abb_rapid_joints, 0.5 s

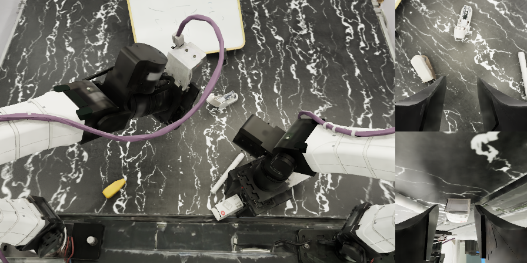R joints 52 81 35 -38 -12 115, 90 -82 15, -9 20 -98, -88 -47 -1, 49. L joints -45 75 47 -8 0 0, 264 44 134, 57 -56 -60, -71 -71 -2, 42. Camera -108 7 707, 47 0 -88, 2 -100 1
T_ROB_R: MoveAbsJ [52.5,81.1,35.4,-38.4,-11.6,115.2], vmax, fine, tool0;
T_ROB_R: g_MoveTo 49.2;
T_ROB_L: MoveAbsJ [-44.9,75.4,46.6,-8.2,-0.2,0.2], vmax, fine, tool0;
T_ROB_L: g_MoveTo 41.6;

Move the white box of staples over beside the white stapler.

T_ROB_R: MoveAbsJ [52.6,81.2,35.7,-38.8,-11.7,115.3], vmax, fine, tool0;
T_ROB_R: g_MoveTo 40.4;
T_ROB_L: g_MoveTo 42.5;
